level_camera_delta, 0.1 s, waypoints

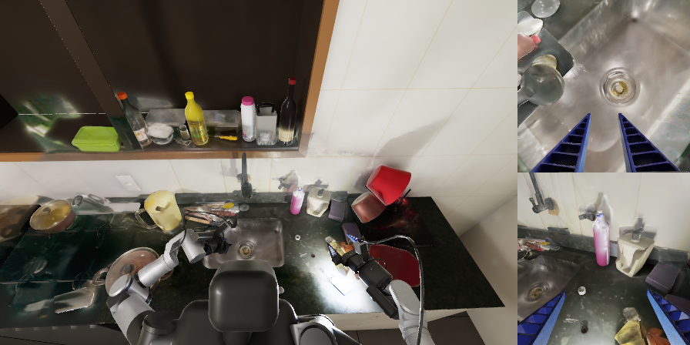R 344 903 420, -40 26 88, 91 2 41, 103. L -156 1071 486, 43 79 44, 70 1 -71, 37. Camera 1107, 0 75 67, 100 0 0

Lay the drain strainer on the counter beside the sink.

L548532510486506514491
